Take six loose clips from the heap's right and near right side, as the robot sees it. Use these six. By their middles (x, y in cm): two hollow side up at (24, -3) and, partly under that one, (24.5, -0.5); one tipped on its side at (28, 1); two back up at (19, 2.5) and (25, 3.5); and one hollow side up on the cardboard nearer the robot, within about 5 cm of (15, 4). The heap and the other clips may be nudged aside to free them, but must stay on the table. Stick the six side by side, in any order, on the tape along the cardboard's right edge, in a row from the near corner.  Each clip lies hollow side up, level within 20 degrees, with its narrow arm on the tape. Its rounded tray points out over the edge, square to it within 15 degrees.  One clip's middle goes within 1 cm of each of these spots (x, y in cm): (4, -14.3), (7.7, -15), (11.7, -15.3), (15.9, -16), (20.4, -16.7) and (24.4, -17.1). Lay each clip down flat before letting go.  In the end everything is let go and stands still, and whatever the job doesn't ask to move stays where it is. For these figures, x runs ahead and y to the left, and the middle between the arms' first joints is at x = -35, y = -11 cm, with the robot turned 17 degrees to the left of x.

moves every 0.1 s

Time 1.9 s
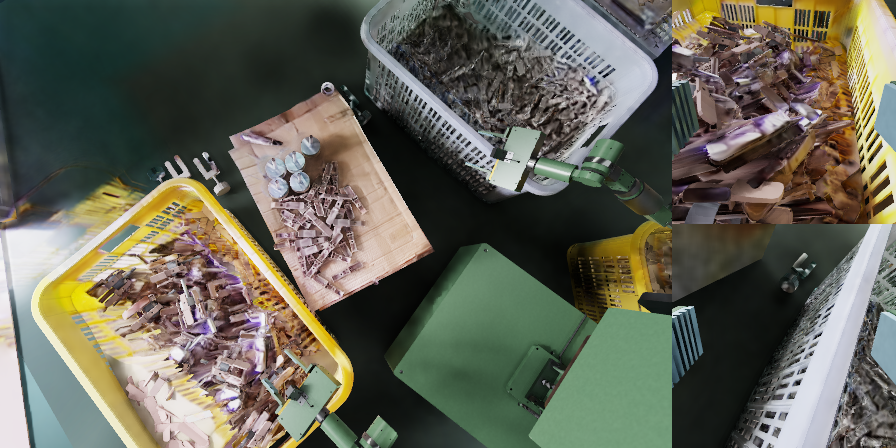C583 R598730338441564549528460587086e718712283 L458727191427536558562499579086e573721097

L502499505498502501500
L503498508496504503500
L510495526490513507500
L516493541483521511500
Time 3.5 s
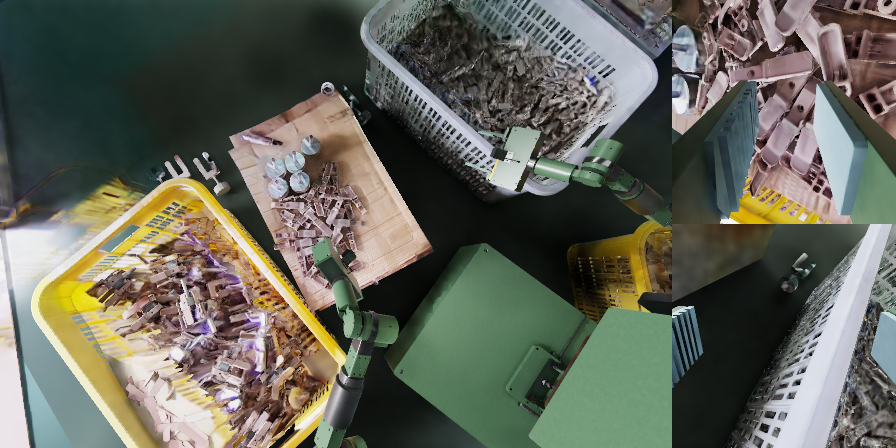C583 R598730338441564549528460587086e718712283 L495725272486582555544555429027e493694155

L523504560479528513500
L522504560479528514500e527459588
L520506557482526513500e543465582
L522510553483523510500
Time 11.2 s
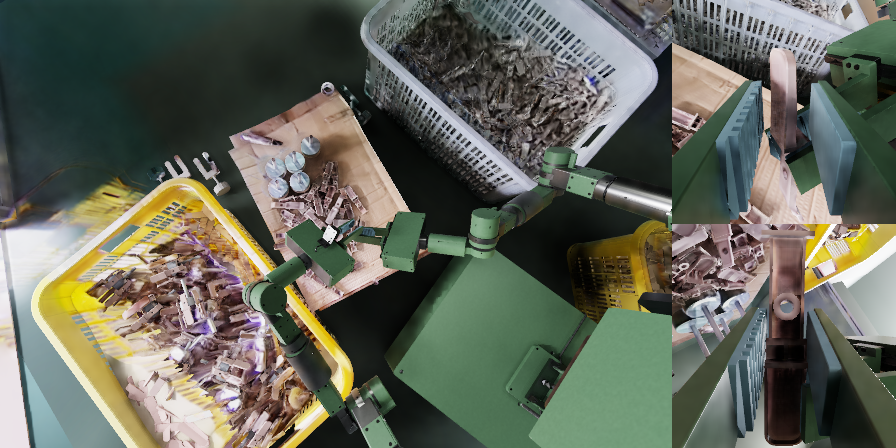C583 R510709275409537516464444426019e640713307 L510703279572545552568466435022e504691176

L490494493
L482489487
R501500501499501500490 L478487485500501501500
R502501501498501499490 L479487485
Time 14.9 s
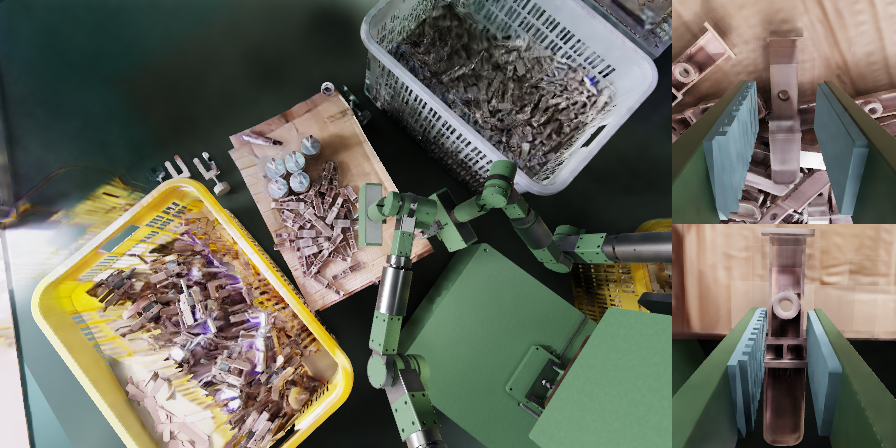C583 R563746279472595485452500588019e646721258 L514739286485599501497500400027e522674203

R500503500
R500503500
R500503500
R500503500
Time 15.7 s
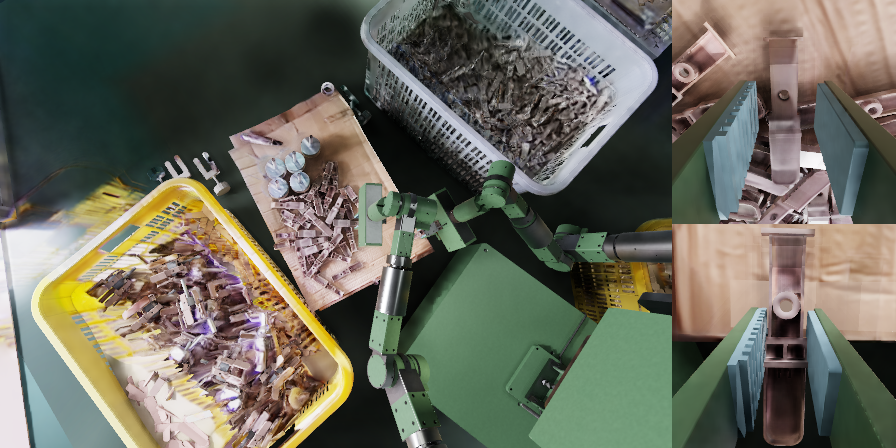C583 R562747279472595485452499588019e647722259 L514739286485599501497500400028e522674203

R500500500
R501499500
R501499500
hold
R500500500500500500514 L501503501500499498500
R500500500500500500508 L501507502500499496500
L500512501500500497500
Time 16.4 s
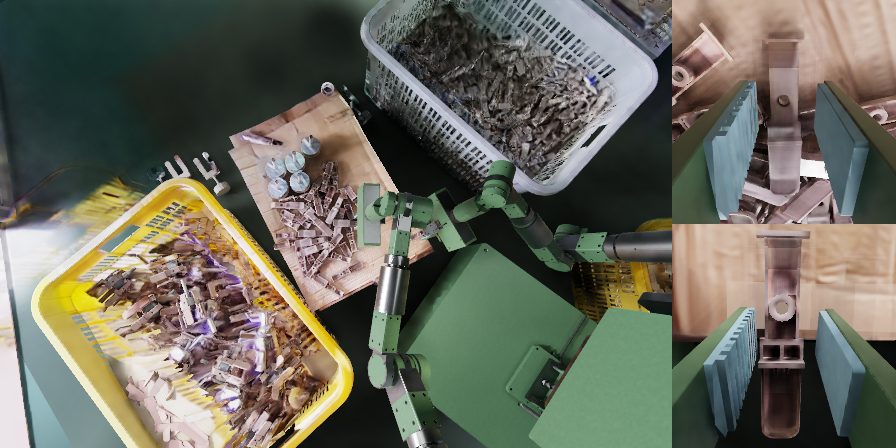C583 R562747279471595486453499588029e646722259 L514741286488599500498500400028e522674203

L499515500500500498500
R503491502 L499512500
R506482503 L499509500
R507475504 L500505500
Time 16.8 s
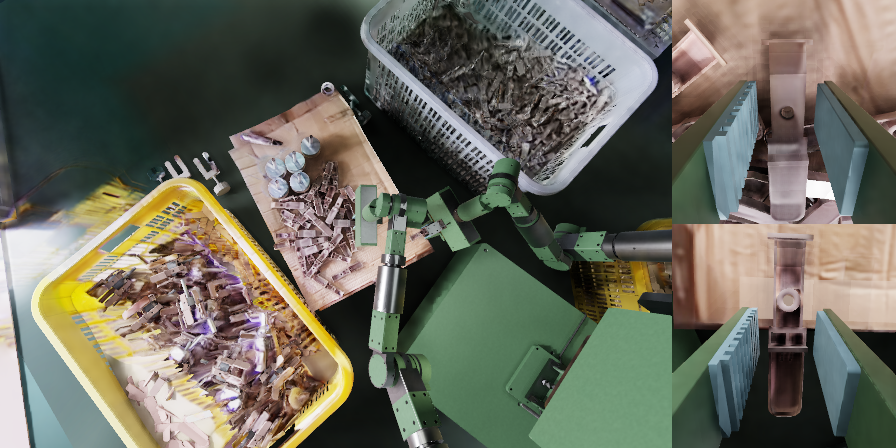C583 R564742279472595485452499588028e645721260 L513745286489599500498500400028e522674203

R508471505 L500503500
R504476505499500503500 L500502500500500500472
R500482503498500505500e499500509 L500501500500500500472
R496485502496499509506e506502505 L501500500500500500486
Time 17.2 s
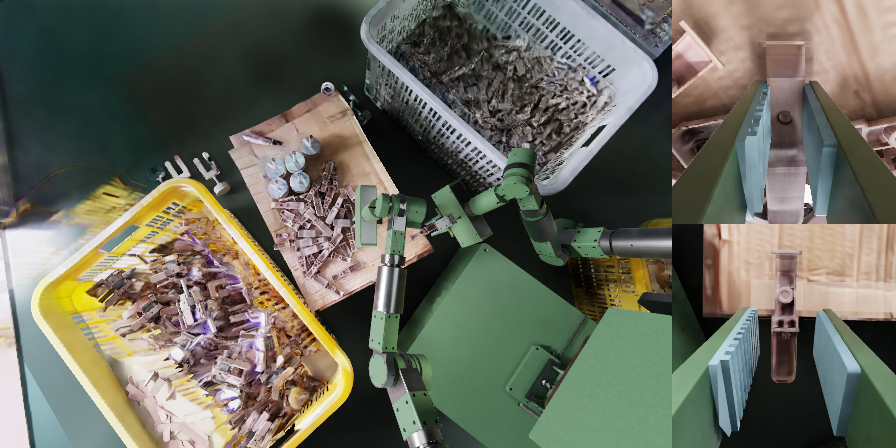C583 R565733281467593483452499588029e643721262 L513746286489599500498500400014e523675203

R493486503495499513506 L500500500500500500486
R492487503494499514500 L500500500500500500486
R491486502494499515500
R491485503494499515500 L500496500
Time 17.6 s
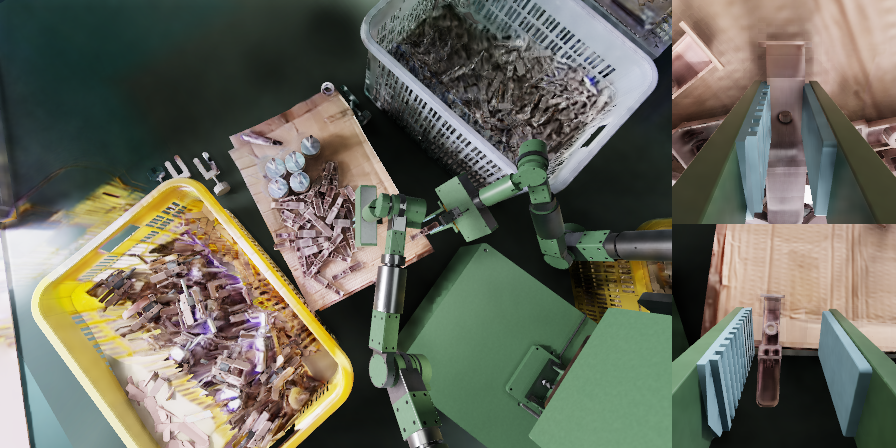C583 R562727282448582475451496587033e647722260 L513746286489599500498500400014e522674203

R492485503494499515500 L500491500
R492485502494499515500 L500480500
R492485502494499515500e512502495 L500472500
R491485502494499515500e511501495 L503471499502499491490
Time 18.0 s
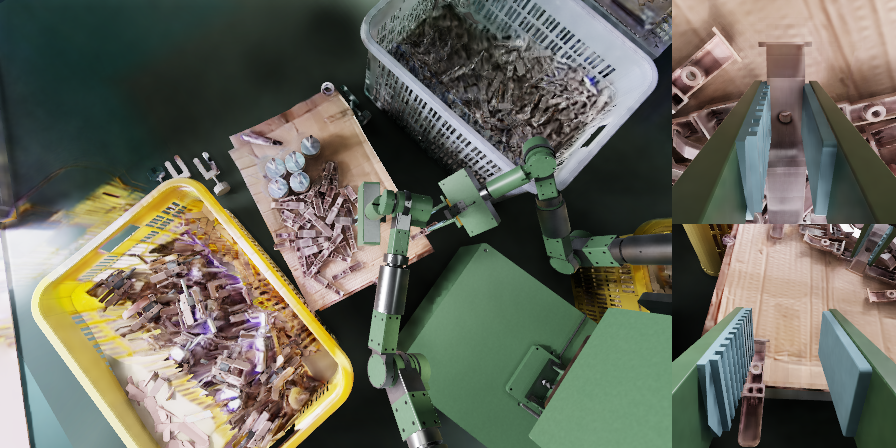C583 R558720283432565467450491586033e651722257 L515737287492600501497501400014e521673203

R491486502494499515500 L506473498505498483490
R492485503493499515500 L508472495508497474490
R492485503493499515500 L512472494510497467490
R491485503494499515500 L512472494511496464490
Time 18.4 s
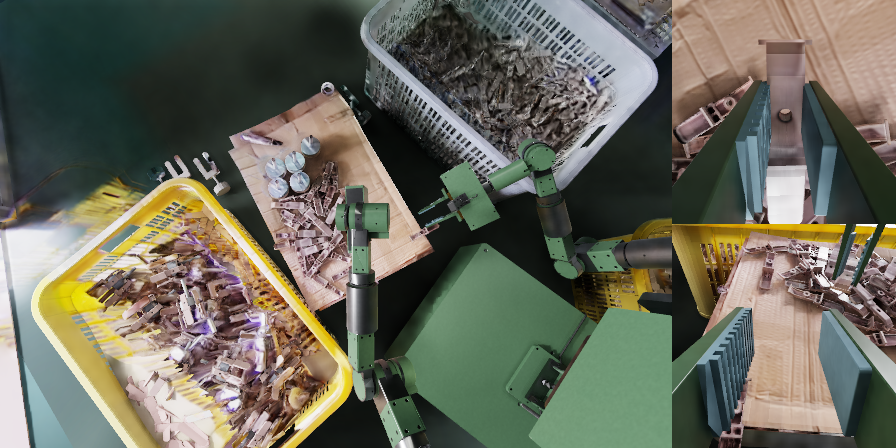C583 R554714284420546461451488586033e654722254 L519725285532594513504513401014e513676196

R491485502494499515500 L513470494511496464490e480512477
R492484502493499515500 L513470494511496464490e483512478
R492484502493499515500e503500497 L512470494511496463490
R491484503494499515500e503500499 L513470494511496463490
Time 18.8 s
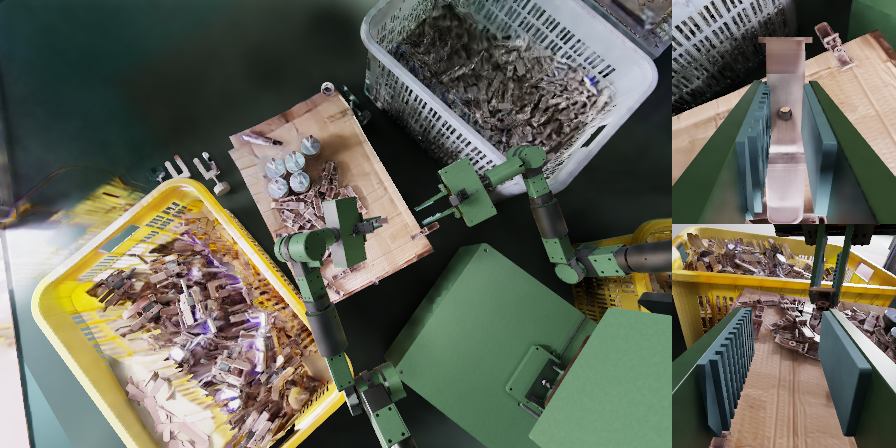C583 R550707285413522456453485587033e654721251 L525712283575560529519522404014e508682189

R492485503494499515500 L512469493511496463490
R489486500494499513500 L512469493511496463490
R485488497494499511500 L512469494511496463490
R483492494497499507500 L512471494511496465490e513518491
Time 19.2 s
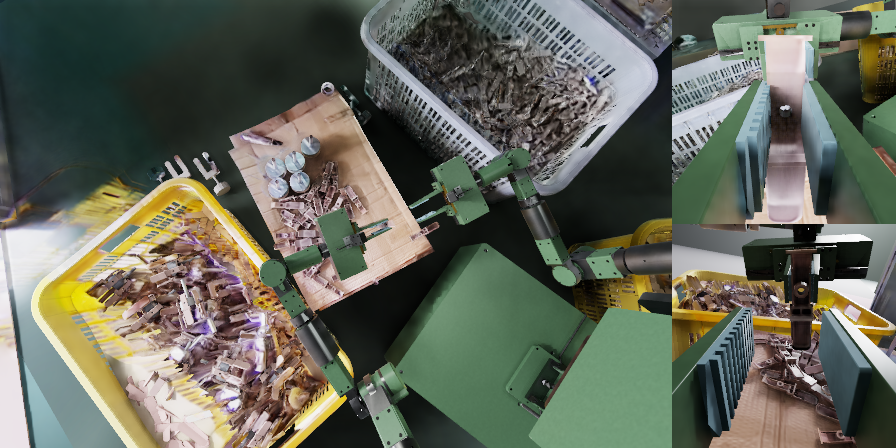C583 R546702285411504454454483587033e651721250 L530699280592507539537521410014e512689184

R483496492499500503500e499500501 L511473494510497468490e515518492
R488498494e504502504 L506483496506498479490
R493500497 L504491498503499488490
R497500499 L502496499501500495490
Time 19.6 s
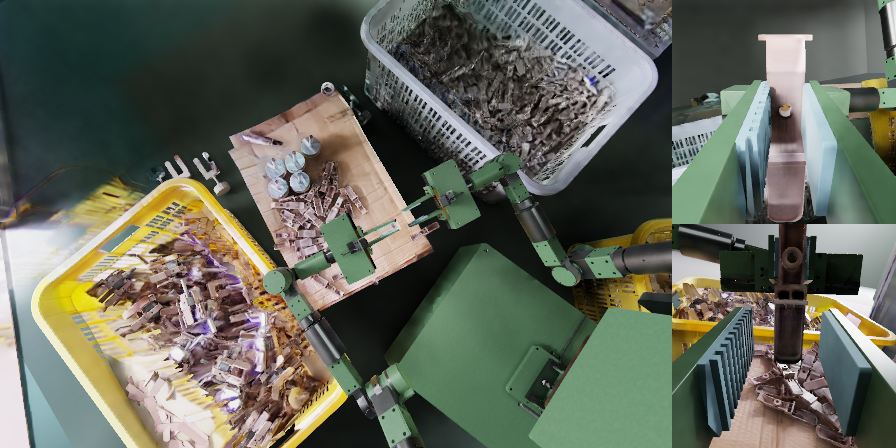C583 R541701283411501454455482587033e651721250 L533693278589480541545516412014e517694182

hold
hold
hold
R496502500499498499500
R493505499499497499500
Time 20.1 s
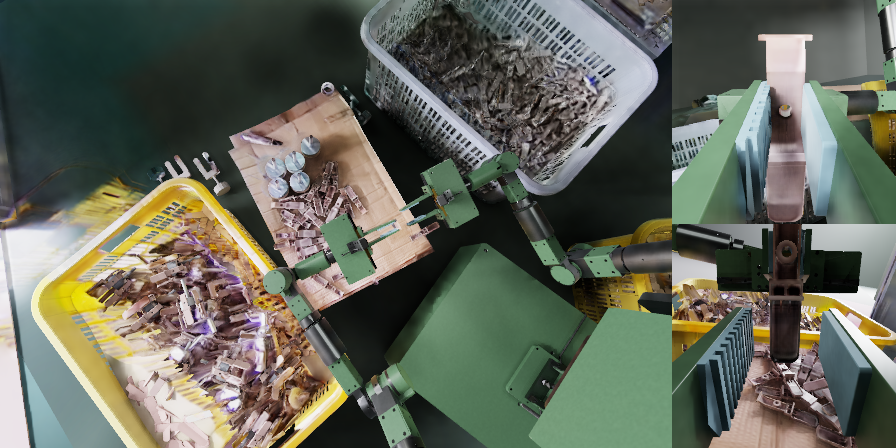C583 R540701283411501454454484587033e650721251 L533693278589479541545516412014e517694183

R487504495
R482503491500498499500
R485501492e498501507
R489499494e502502506 Le493501494
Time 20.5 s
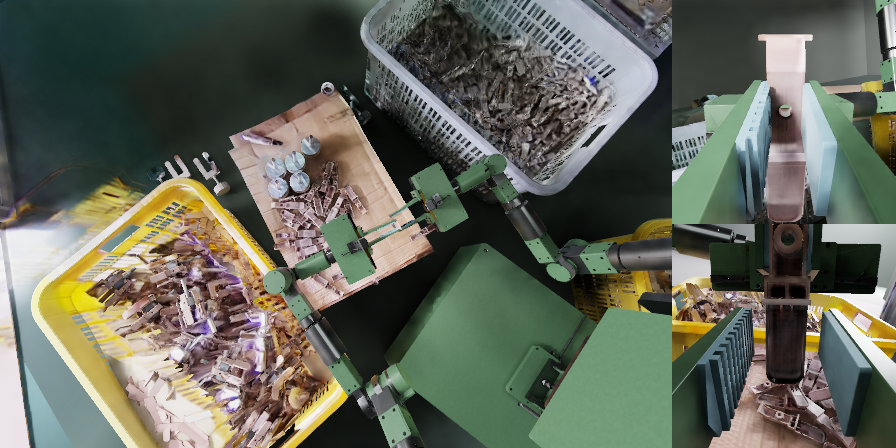C583 R533702280413502451451484586033e647720253 L533692278589479541544517412014e517694182

R493500496 Le492501493
R495500497
R497500498
hold
